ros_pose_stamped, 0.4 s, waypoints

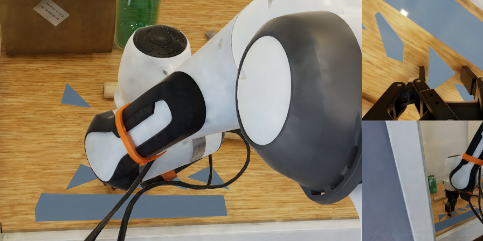R 572 114 16, 7 5 -100, -54 84 1, 52. Camera 3 202 870, 62 -18 -77, -11 -98 14
pose: {position: {x: 0.5725, y: 0.1140, z: 0.0157}, orientation: {x: -0.282, y: 0.959, z: 0.015, w: 0.040}}
gripper: {position: 0.0524}

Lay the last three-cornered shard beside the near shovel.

pose: {position: {x: 0.5739, y: 0.1125, z: 0.0157}, orientation: {x: -0.282, y: 0.959, z: 0.011, w: 0.039}}
gripper: {position: 0.0522}
